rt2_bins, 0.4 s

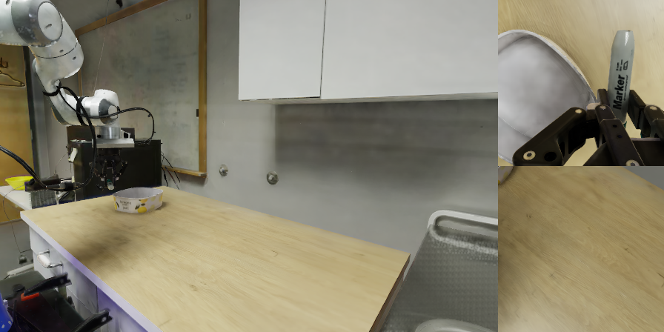R 443 335 119, -2 -2 -100, -94 34 1, 21. Camera -37 -728 361, 77 62 -15, 63 -78 3

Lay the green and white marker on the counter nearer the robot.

0 84 128 120 129 129 152 255
